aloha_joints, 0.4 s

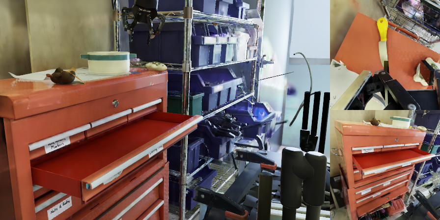R joints -11 22 -1 -94 -8 138 -132, 737 -171 419, 34 -16 -93, -79 -58 -19, 50. Camera 109 651 418, 53 -82 -22, -84 -54 0
[-0.189, 0.392, -0.022, -1.643, -0.132, 2.402, -2.301, 0.60]

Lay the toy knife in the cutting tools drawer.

[-0.251, 0.615, 0.034, -1.279, -0.057, 2.220, -2.421, 0.60]
